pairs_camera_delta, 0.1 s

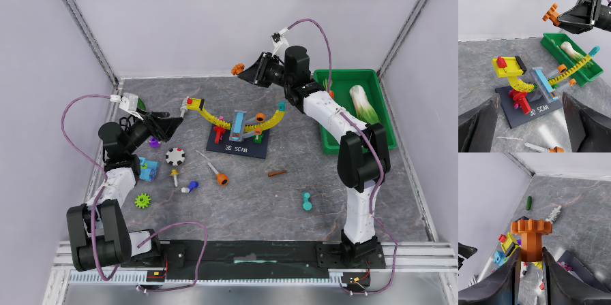R 48 -249 920, -76 -44 48, 57 -11 81, 22. L -174 -109 874, 64 -71 30, 65 29 -70, 71. Camera 948, -4 -48 -88

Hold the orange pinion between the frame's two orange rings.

R: position x=-9 y=+9 z=-64 rotation rx=-4.7 ry=+1.6 rz=+6.8 grip=-15 | L: position x=+25 y=-18 z=+1 rotation rx=-8.9 ry=+4.7 rz=-1.0 grip=+1
